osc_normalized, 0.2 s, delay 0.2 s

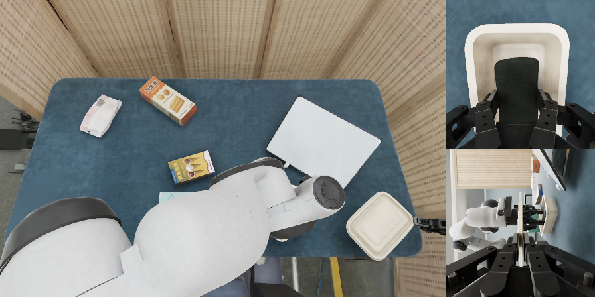R 312 -584 139, 15 99 0, 0 0 -100, 6. L 328 -230 47, -1 0 -100, -70 -71 0, 49. Camera 225 -23 839, 37 1 -93, 6 -100 1

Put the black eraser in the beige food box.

[0.000, 0.000, 0.000, 0.000, 0.000, 0.000, 1.00, 0.000, -0.002, -0.002, 0.000, 0.000, 0.000, 0.09]
